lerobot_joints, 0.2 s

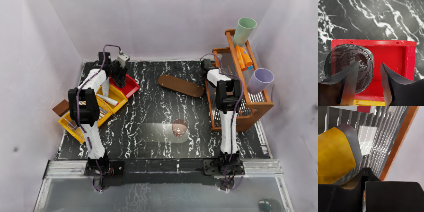R joints 6 140 108 -34 41 -29, 520 -385 21, 36 -63 -69, 26 -64 72, 0. L joints -1 119 96 -26 22 32, 527 246 111, 60 -39 -70, -63 -77 -11, 34. Camera -176 2 947, 50 2 -86, 0 -100 -2
{"right_j1.pos": 5.6, "right_j2.pos": 140.2, "right_j3.pos": 107.8, "right_j4.pos": -33.8, "right_j5.pos": 40.6, "right_j6.pos": -28.6, "right_grip.pos": 0, "left_j1.pos": -0.7, "left_j2.pos": 118.7, "left_j3.pos": 95.7, "left_j4.pos": -26.5, "left_j5.pos": 22.2, "left_j6.pos": 32.4, "left_grip.pos": 38}

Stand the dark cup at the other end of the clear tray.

{"right_j1.pos": 5.5, "right_j2.pos": 140.2, "right_j3.pos": 107.6, "right_j4.pos": -33.6, "right_j5.pos": 40.8, "right_j6.pos": -28.8, "right_grip.pos": 0, "left_j1.pos": -0.7, "left_j2.pos": 119.1, "left_j3.pos": 96.0, "left_j4.pos": -26.7, "left_j5.pos": 22.1, "left_j6.pos": 32.4, "left_grip.pos": 39}
